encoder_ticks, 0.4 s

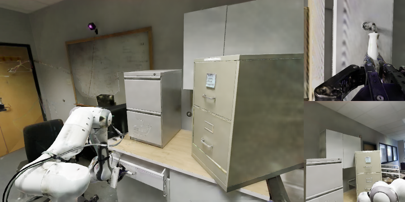R joints 25 54 8 -122 -131 112 73, 546 187 -86, 87 -26 -41, -43 -2 -90, 12. Camera -180 -548 744, 81 53 -24, 54 -84 -4
2331,2658,2144,655,563,3320,2883,12

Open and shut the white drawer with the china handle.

2296,2706,2125,806,546,3402,2809,0
